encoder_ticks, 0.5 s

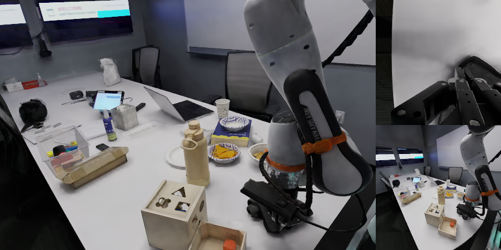R joints 26 36 -17 -169 -21 205 122, 249 53 38, 0 0 -100, 100 -2 0, 5. Camera 15 527 604, 72 -56 -42, -65 -75 -10
2344,2459,1854,131,1806,4385,3438,5

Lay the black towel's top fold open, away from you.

2094,2302,2079,187,1746,4079,3464,0
